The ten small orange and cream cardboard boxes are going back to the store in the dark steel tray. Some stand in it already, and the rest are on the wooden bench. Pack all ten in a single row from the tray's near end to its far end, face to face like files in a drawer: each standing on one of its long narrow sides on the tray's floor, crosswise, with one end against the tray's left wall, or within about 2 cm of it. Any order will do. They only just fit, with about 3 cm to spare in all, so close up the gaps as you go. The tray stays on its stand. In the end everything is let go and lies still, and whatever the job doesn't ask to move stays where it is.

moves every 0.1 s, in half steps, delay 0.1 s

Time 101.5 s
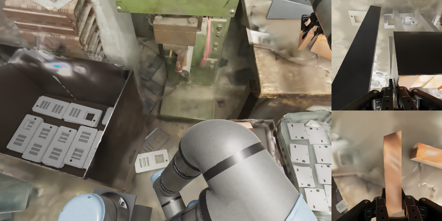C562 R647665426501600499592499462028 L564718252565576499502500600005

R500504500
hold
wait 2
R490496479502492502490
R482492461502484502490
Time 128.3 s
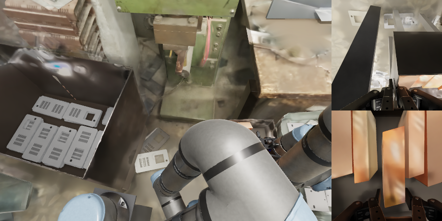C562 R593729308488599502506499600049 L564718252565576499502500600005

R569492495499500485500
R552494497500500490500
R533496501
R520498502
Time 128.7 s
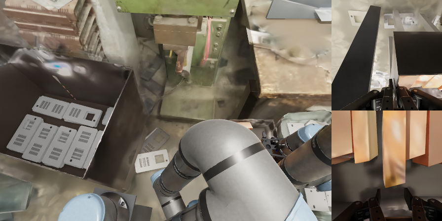C562 R601728307494600501506499600049 L564718252565576499502500600005

R509498504500496498485
R503498505500492500485
R497498503500482500469
R493498503502472500469
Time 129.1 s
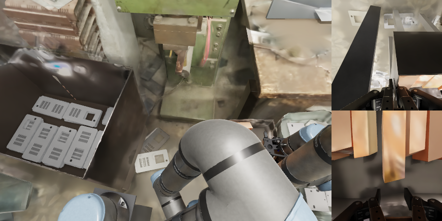C562 R603728307495600501504499600043 L564718252565576499502500600005

R487496503502464500463
R481496502502456498466
R475494503502464500478
R473492502502474500481
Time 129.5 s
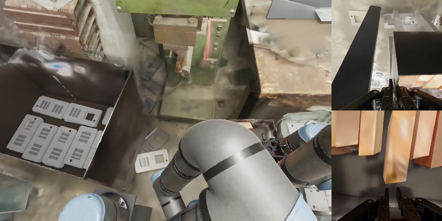C562 R602728308495600501490499600012 L564718252565576499502500600005

R471492502500486500495
R469492501500494500500
R467492501
R467492499
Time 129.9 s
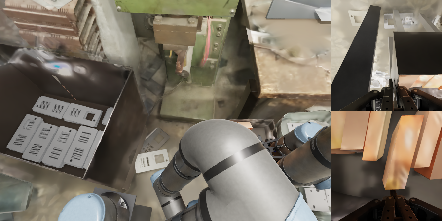C562 R598727308495600501482498598000 L564718252565576499502500600005

R467492501
R467492501
R467494501
R467494501
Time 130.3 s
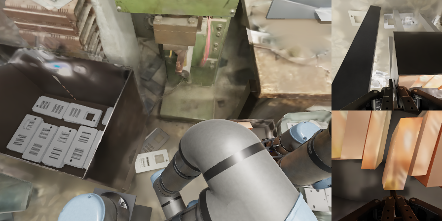C562 R595726308495600501482498598000 L564718252565576499502500600005

R467494501
R467494501
R467494501
R467494501
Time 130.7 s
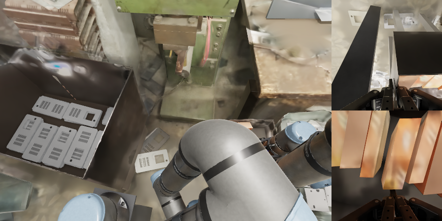C562 R591726309495600501482498598000 L564718252565576499502500600005

R474494498
R482496498
R488498497
R494498499
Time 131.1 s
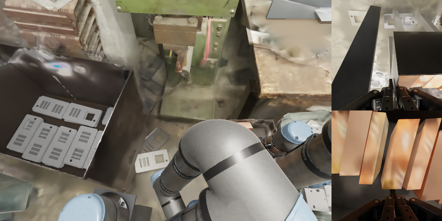C562 R588725309495600501482498598000 L564718252565576499502500600005

R496500499
hold
hold
R508482500 L500500500500500500527
R519466498 L500500500500500500527
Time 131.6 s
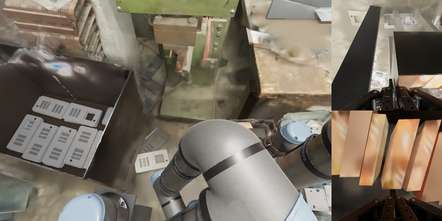C562 R587725309495600501482498598000 L564718252565576499502500600005

R523448499500500500514 L487482501500500500527
R525434497500502500514 L475464501500500500527
R521430496500504498529 L457438509502498502526
R517432498498508498529 L442412514500498500510
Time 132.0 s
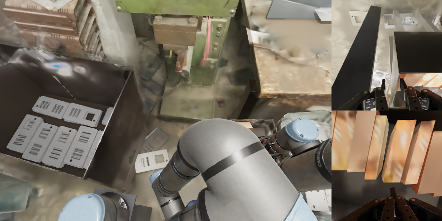C562 R589720309495600501482498598006 L563716252565576499501500600032

R513436497498512498532 L442406514500500500526
R511440496499516496530 L445408519500500500526
R510442500499518496532 L450416522500502500533
R508444500499520496530 L454422525500502500532
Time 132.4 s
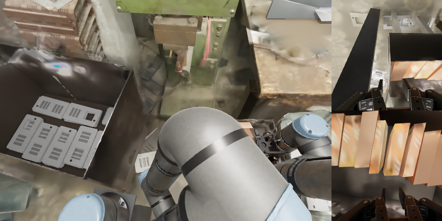C562 R591712308496600501486499599035 L556706254564577500501500600049

R508444500499520496533 L458428524500502500532
R508446500499522496530 L460434524500500500529
R508446500499522496532 L472450516500500500515
R508448500499522496529 L481468510500500500513
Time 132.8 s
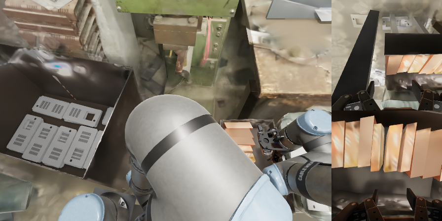C562 R592705308498600500495500600065 L551697258564577500501500600080

R506460501499516496517 L489482504
R504474501499512496514 L496490501
R502484500500506498500 L498494500
R502492500 L500496498
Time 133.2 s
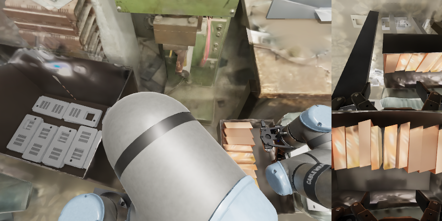C562 R593700308500600500502500600087 L549694259564577500501500600087

R502496502
hold
hold
hold
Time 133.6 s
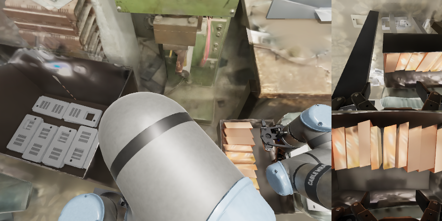C562 R593699308500600500503500600087 L549694259564577500501500600087

hold
hold
hold
hold
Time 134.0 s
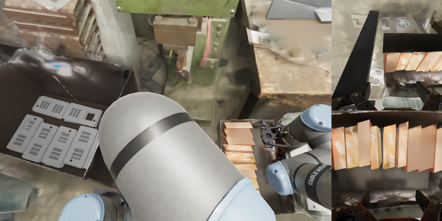C562 R593699308500600500503500600087 L549694259564577499501500600087

hold
hold
hold
hold
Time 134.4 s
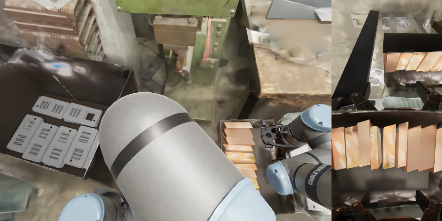C562 R593699308500600500503500600087 L549694258564577499501500600087

hold
hold
hold
